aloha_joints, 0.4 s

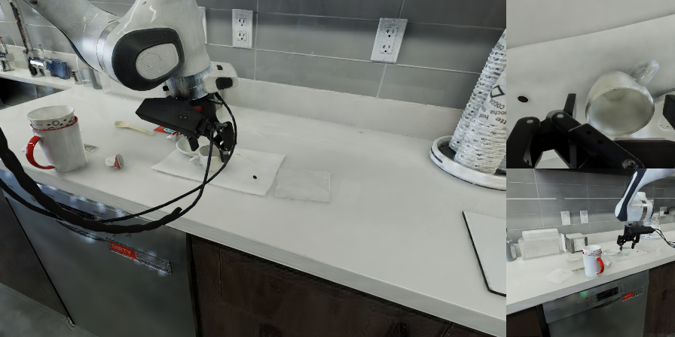R joints 0 24 -11 -113 12 152 -13, 665 -130 43, 24 -3 -97, 13 99 1, 84. Camera 160 -455 381, 78 33 -53, 41 -91 3
[-0.002, 0.413, -0.200, -1.972, 0.217, 2.651, -0.223, 0.96]

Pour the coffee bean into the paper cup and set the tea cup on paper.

[-0.011, 0.420, -0.190, -1.969, 0.218, 2.663, -0.234, 0.28]
